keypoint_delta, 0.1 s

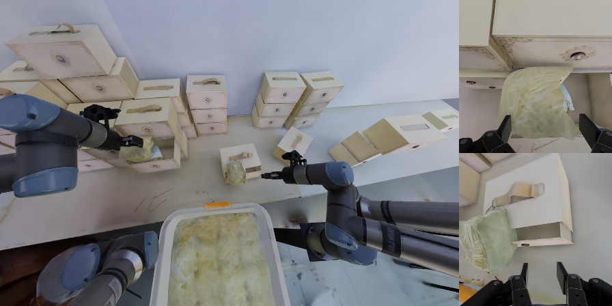R 213 617 221, -49 83 25, 87 46 19, 42. L -400 479 292, -6 94 34, 98 0 17, 87. Camera 785, 4 87 49, 100 -4 0

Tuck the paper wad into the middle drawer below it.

R500500500496498499504502501 L499519507496500498505500500
